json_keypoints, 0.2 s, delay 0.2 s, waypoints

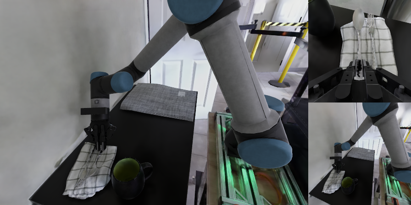R 558 194 54, -21 56 -80, 94 35 0, 12. Camera 205 523 533, 28 -79 -54, -95 -32 -3
{"arm": {"points": [583.1, 127.2, 150.9, 542.9, 188.3, 54.3, 573.3, 199.5, 54.3]}}

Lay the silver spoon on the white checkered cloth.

{"arm": {"points": [583.0, 125.7, 150.7, 535.7, 184.7, 54.5, 581.1, 201.3, 54.4]}}
